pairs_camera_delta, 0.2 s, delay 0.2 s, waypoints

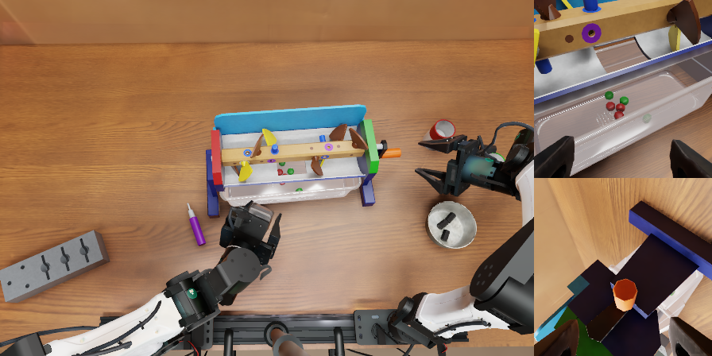R 331 -43 815, -68 -28 68, 5 91 42, 60. L -8 72 783, 38 -66 65, 91 39 -14, 60. Camera 917, 1 -33 -94

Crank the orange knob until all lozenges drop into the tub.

R: position x=+1 y=+1 z=-4 rotation rx=+1.3 ry=+0.5 rz=-0.2 grip=+1 | L: position x=+0 y=+0 z=+0 rotation rx=+0.0 ry=-0.1 rz=+0.0 grip=+1
